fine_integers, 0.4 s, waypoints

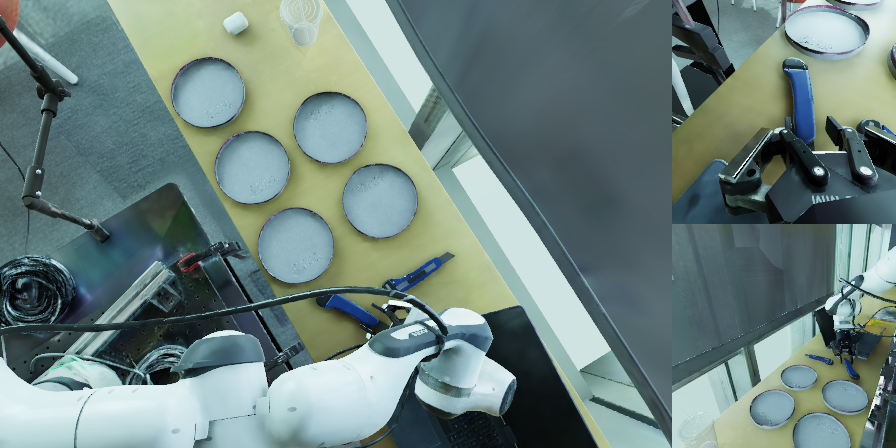R 544 -140 17, -39 64 -66, 85 53 1, 50. Camera 500 -61 1185, 7 12 -99, 87 -49 0
54376,-14028,1717,-11406,-20585,-5275,5004

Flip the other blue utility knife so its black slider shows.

54153,-14016,1716,-11383,-20595,-5196,4995
